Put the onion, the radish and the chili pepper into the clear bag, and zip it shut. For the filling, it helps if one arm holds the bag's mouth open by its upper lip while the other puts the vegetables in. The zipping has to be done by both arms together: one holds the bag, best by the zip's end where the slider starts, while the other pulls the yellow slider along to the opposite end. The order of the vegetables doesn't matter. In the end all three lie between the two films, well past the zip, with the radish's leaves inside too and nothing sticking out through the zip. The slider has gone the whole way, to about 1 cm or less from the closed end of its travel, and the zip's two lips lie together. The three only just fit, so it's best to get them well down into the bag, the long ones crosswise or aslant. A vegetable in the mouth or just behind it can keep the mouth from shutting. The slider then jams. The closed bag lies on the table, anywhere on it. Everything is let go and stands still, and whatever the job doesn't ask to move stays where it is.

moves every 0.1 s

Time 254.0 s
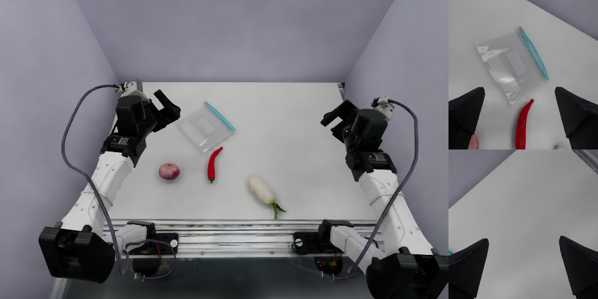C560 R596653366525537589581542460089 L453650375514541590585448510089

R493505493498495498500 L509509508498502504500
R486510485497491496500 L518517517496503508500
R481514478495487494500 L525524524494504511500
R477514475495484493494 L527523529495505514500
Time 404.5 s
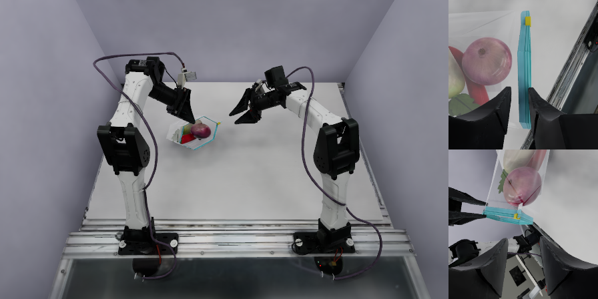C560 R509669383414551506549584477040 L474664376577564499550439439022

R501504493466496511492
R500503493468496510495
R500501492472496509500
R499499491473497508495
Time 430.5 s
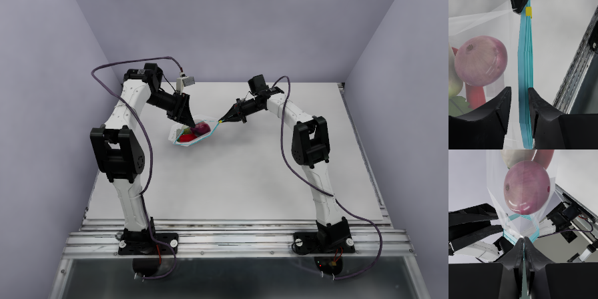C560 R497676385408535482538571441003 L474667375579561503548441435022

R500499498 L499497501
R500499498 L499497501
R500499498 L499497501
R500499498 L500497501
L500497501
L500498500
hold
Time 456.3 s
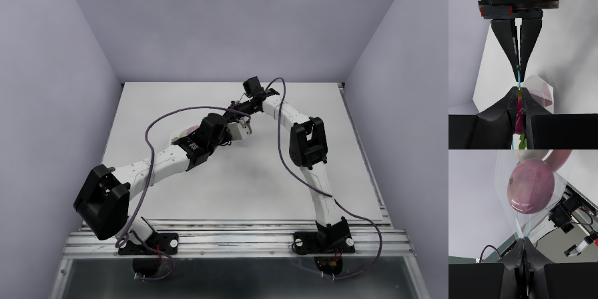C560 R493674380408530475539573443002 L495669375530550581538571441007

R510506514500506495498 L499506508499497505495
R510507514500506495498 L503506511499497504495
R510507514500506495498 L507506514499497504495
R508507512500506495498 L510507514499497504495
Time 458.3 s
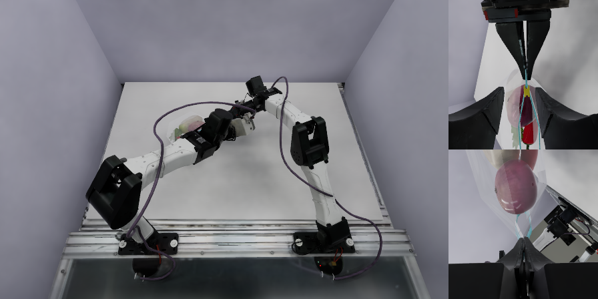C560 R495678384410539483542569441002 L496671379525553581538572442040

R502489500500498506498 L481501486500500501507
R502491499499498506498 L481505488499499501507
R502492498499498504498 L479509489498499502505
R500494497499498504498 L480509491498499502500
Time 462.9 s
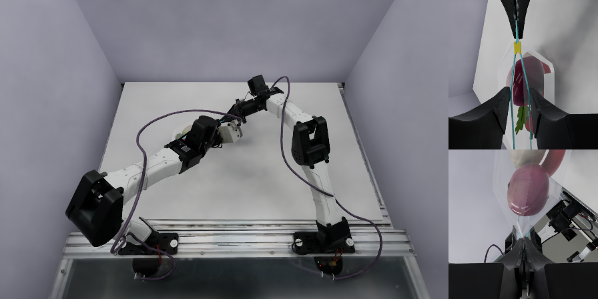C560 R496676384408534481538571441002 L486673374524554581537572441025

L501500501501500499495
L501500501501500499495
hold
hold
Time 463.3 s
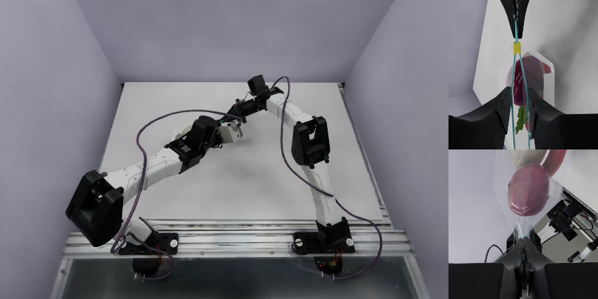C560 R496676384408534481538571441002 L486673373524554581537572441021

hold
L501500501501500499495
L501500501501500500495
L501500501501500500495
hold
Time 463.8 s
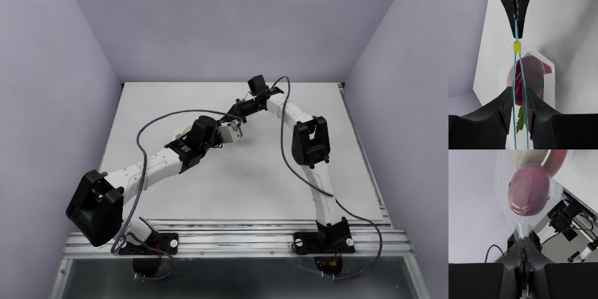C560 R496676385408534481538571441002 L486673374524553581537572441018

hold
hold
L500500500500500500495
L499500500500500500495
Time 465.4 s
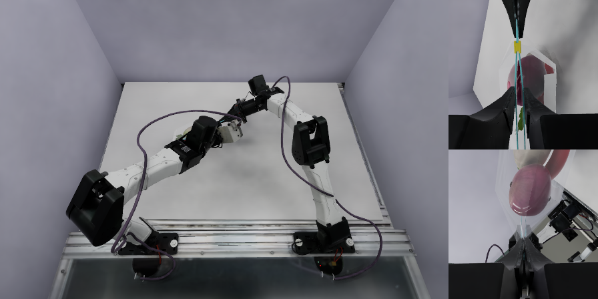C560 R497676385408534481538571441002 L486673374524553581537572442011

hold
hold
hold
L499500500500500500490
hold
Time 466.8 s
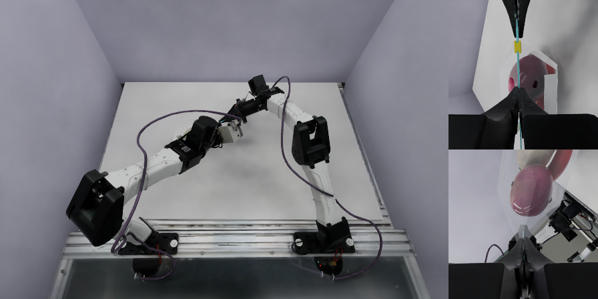C560 R497676385408534481538571441002 L486673374524553581538572442003

L500499500500500500516
L500499500500500500513
hold
hold
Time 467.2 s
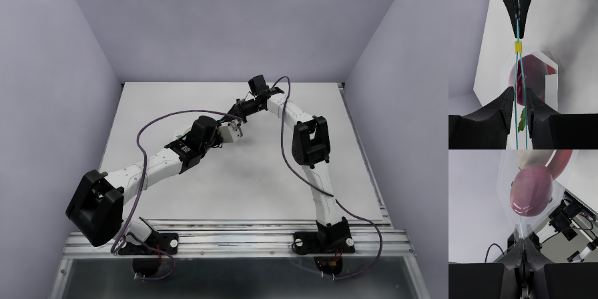C560 R497676385408533481538571441002 L486672374525553581537572442016

hold
L500501499499500500518
L500501499499500500518
L500501499499500500512
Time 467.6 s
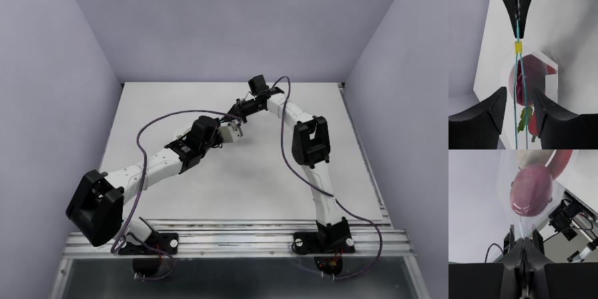C560 R497676385408533481538571441002 L486672374525553581537572442034

hold
hold
hold
L500501500499500500517
L500500500500500500517
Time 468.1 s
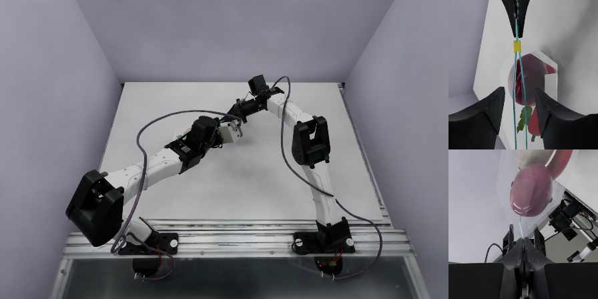C560 R497676385408533481538571441002 L486673374524553581537572442044

L500500500500500500512
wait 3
L502496497
L504492493
L506488489
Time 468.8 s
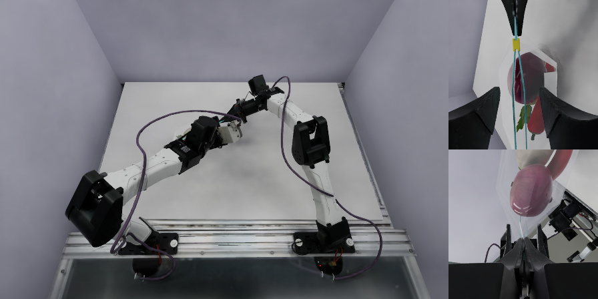C560 R497676385408533481538571441002 L486672373524554581537572441050

L506485488
L507488491499496502485
L505494495497492505485
L502500499494489508473
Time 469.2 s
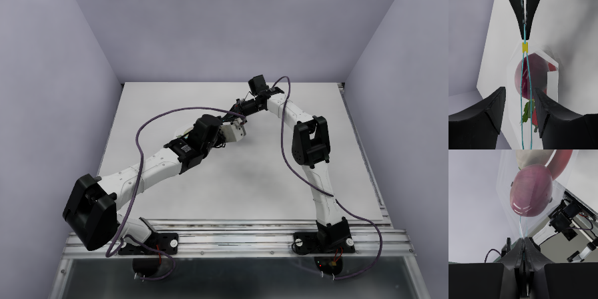C560 R497676385408533481538571441002 L488666371523553582538573443034

L501508500492487510483
L498516499490486513476
L497518497490485514487
L495516496492489511492
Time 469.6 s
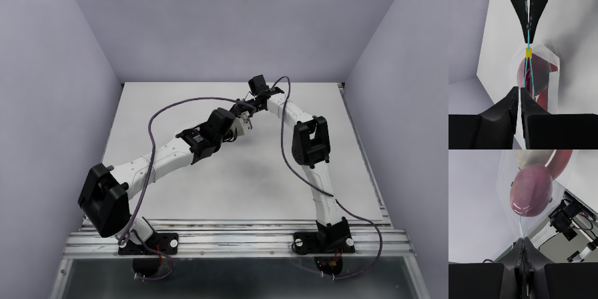C560 R497676385408533481538571441002 L490665372510559580539572442004

L494514495495492508500
L492513494497495506500
L495510496498497504500
L498509497498498504500
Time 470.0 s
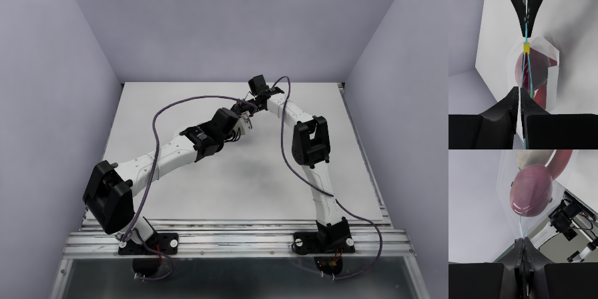C560 R497676385408533481538571441002 L488667372504561579539572442004

L499509497498498503500
L500509498499499503500
L501507499
L500505500
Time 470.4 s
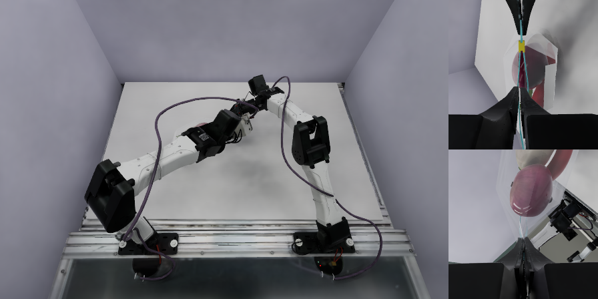C560 R497676385408533481538571441002 L488668371502562579538572442004

L500503500
L500502500
L500502500
L500502500
L500502500
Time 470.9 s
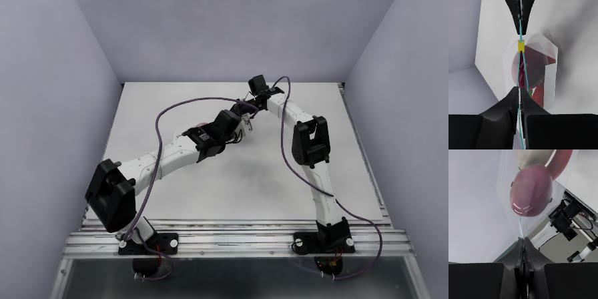C560 R497676385408533481538571441002 L488668371501562579537573442004

hold
hold
hold
hold
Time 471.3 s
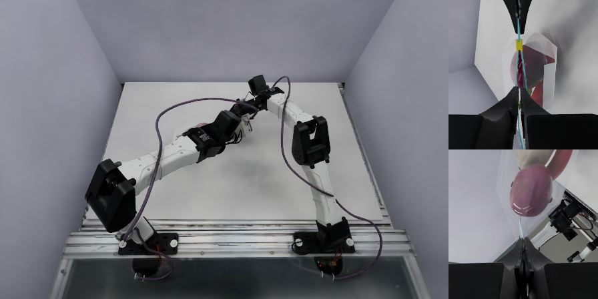C560 R497676385408533481538571441002 L488669371501562578537573442004

hold
L499497504500500500519
L496494506499500500519
L494490509499500500533
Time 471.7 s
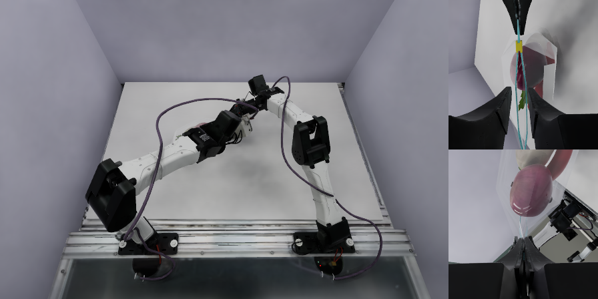C560 R497676385408533481538571441002 L488669371501562578537573442025

L494486511500501500520
L493482514500501499533
L492482514500501500520
L494486510499501500514
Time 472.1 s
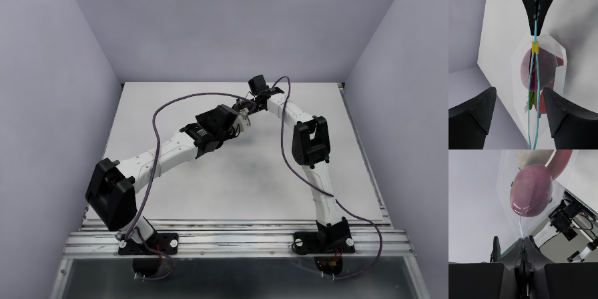C560 R497676385408533481538571441002 L486665374501561579538573444060

L497491506
L498495502
L498496502
L499495502
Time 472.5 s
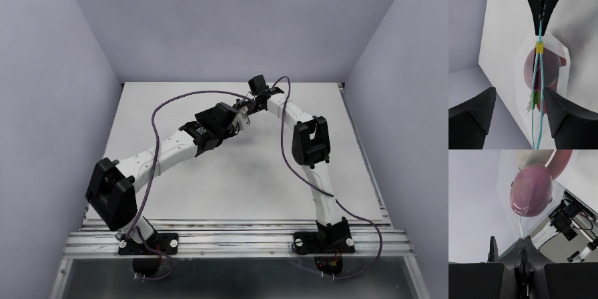C560 R497676385408533481538571441002 L486665375501561579538573443060

L499495502
L499495502
L498497501
hold
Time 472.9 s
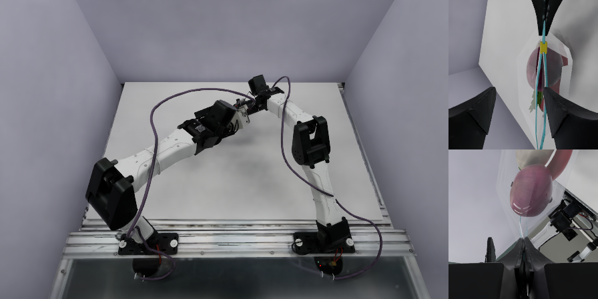C560 R497676385408533481538571441002 L486664375502562578537572442060

hold
hold
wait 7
L499497503
L498495505
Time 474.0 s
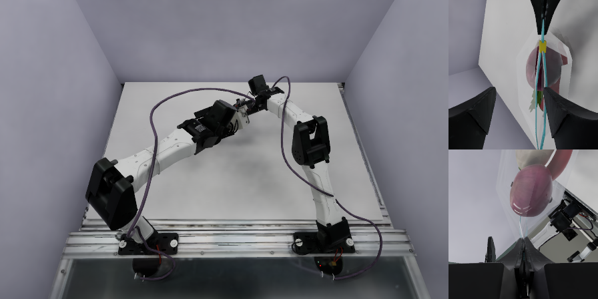C560 R497676385408533481538571441002 L485664376502562578537572442060

L498495505
L498498503
L498504502
L498508503
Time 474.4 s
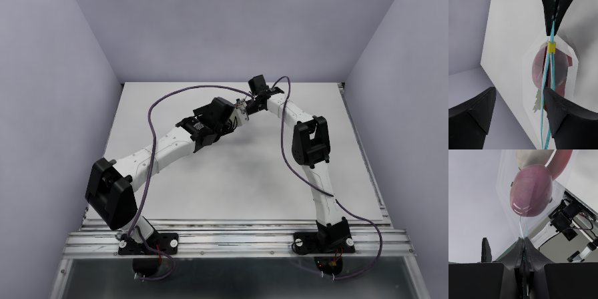C560 R497676385408533481538571441002 L485662377502561579538573443060

L497510505
L496512507
L497514507
L498517507
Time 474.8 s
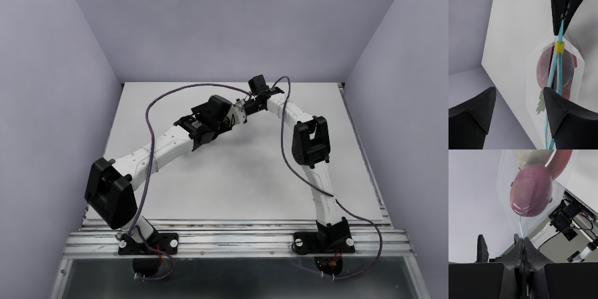C560 R497676385408533481538571441002 L483662379502561579539573443060

L499518504
L499520504
L499519504
L498518504
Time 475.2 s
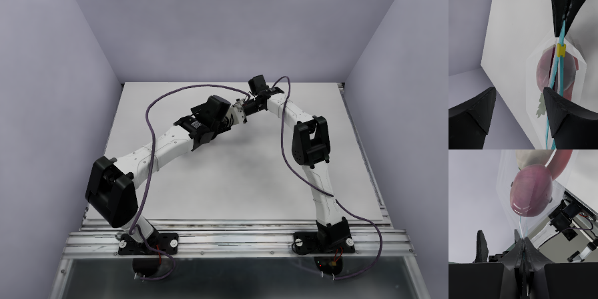C560 R497676385408533481538571441002 L483664380502561579538573443060

L499516503
L500515501
L501514500
L501514500
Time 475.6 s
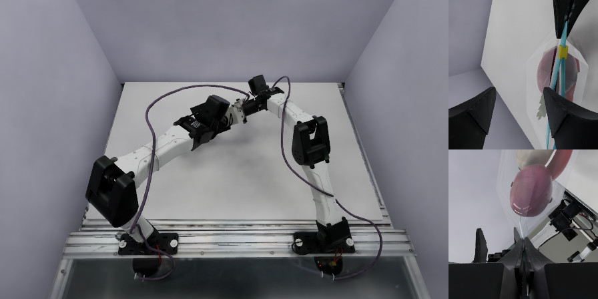C560 R497676385408534481538571441002 L482664381502561579539573443060

L500514499
L500514499
L500512499
L500510499
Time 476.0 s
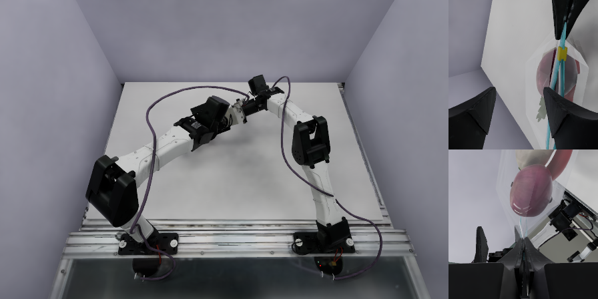C560 R497676385408534481538571441002 L482665381502560580538573444060

L500509498
L500509497
L500508497
L500507497
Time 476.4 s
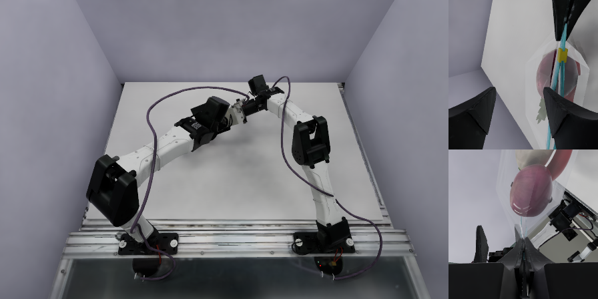C560 R497676385408534481538571441002 L482666382502560580538573444060

L500507497497501501500
L500506497
L500506496
L500505496
L500505497
L500505497
L500505497
L500505497
L500504497
L500504497
L500504497
L500503498
L500503498
L500503498
L500503498
L500502499
L500502499
L500502499
L500502499
L500502499
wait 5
L502497495
L504493490
L506488487
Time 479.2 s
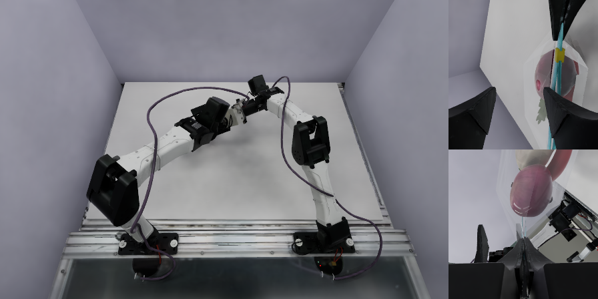C560 R497676384408534481538571441002 L482667381502561579538573443060

L506484484
L507485485
R501499502 L509484488502499498500
R502497504 L510483491504499496500
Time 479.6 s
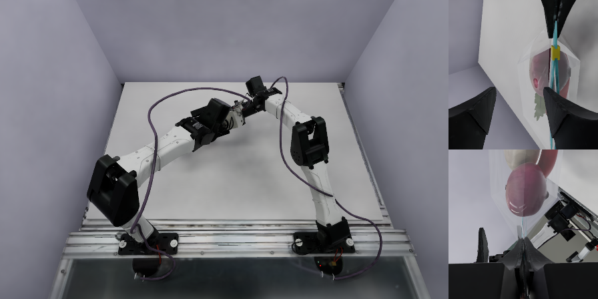C560 R495677383409536480541570441002 L481668379499564577535572440060

R503496504 L510482493504499495500
R503495504 L511482494504500495500
R502495503 L511482495504500495500
R502495503 L511482495504500495500
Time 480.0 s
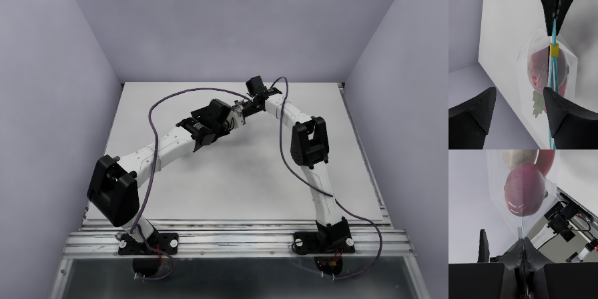C560 R495677383409537481541570442002 L481667378498564577535572441060

R502495503 L510483496504501495500
R501496501 L509485497504501495500
R500496499 L508486497503501495500
R500497498 L508487497503501496500
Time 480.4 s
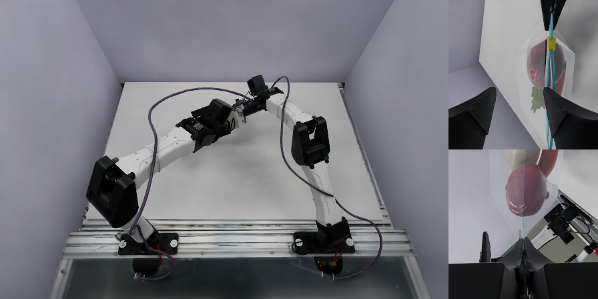C560 R496676385408535483538572442002 L483667376500565576535571439060

R499497497 L507488498503500496500
R497501492498498500498 L501483507507498497500
R494504489499497498498 L494479515509495497500
R495504490500497498498 L494479515510496498500
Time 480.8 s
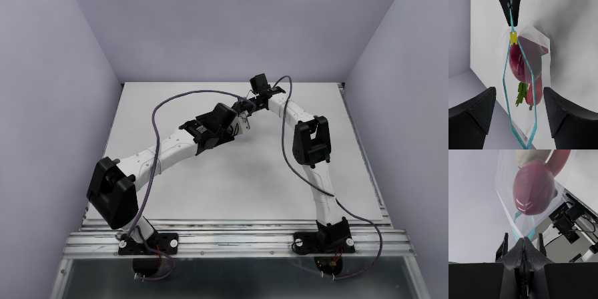C560 R497675387407533483536572440002 L486669373503568573534568435060

R497504492500498498498 L494479515509496498500
R497504493 L495480513509496498500
R498504495 L497484510507498499500
R499503497 L499488506505499499500
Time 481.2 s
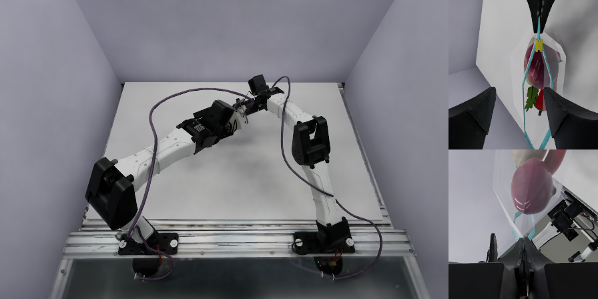C560 R496675385408533481538571441002 L485665376502563577538571441060

R501503500 L501493503
R501503501 L501498501
R501502501
R501502501 L500503499
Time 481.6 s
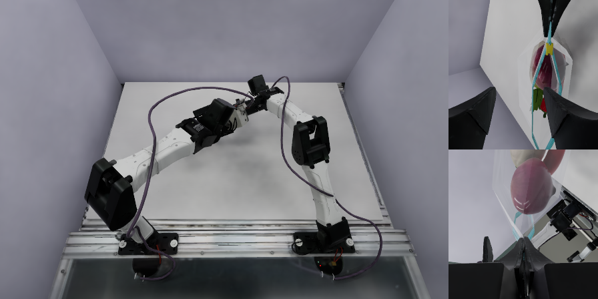C560 R496676384408533481538571441002 L485663377502561579538573443060

R501502502 L500503499
R501501502 L500503499
R501500502 L500503499
R501499502 L500503499
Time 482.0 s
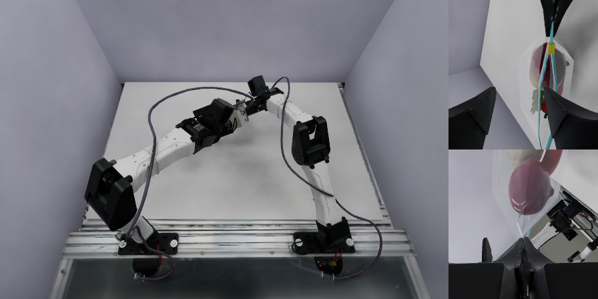C560 R497676384408534481538571441002 L485663377502561579538573443060

R500499502 L500503499
R500498502 L500503499
R500498502 L500503499
R500497501 L500503499
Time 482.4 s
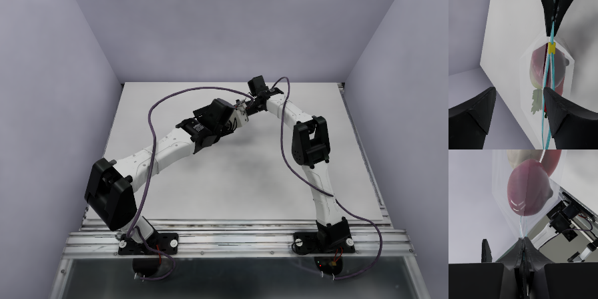C560 R497677384408535481539571441002 L485663377502561579538573443060

R500497501 L500503499
R500497501 L500502499
R500497501 L510503498499502500500
R500497501 L519503498
R500497500 L528506499502507496484
R500497500 L534511501504510493484
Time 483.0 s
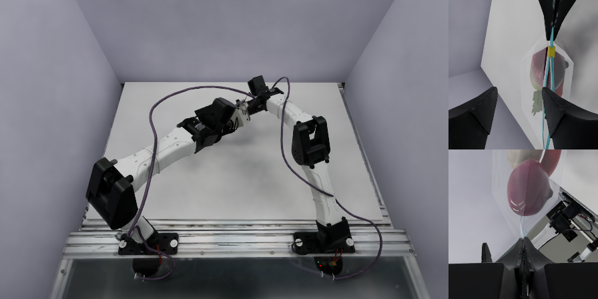C560 R497677385408535482539571441002 L487662377504560580538573443051

R500497500 L528514500503509494488
R500498500 L528516501504510493485
L528511502505511492485
L529511501506511491489
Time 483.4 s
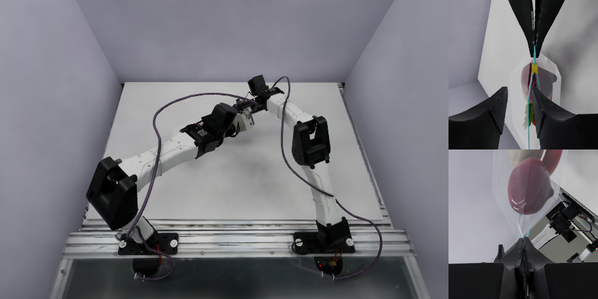C560 R497676385408535482539571441002 L492667377513558580538572442031

L524507500505509493500
L521503502505508494500
L518502503504507494500
L515505503503506495500
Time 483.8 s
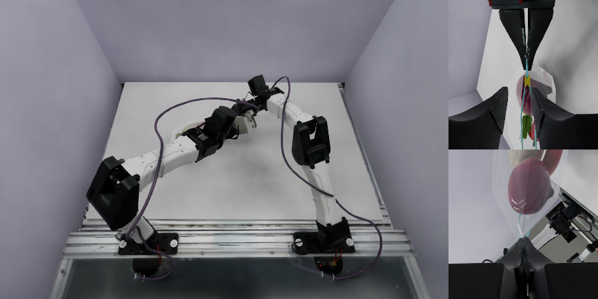C560 R496676385408535482538571441002 L496668378520555581538572442030

L510508503502505497500
L508509503501504498500
L505511504501503498500
L504511504
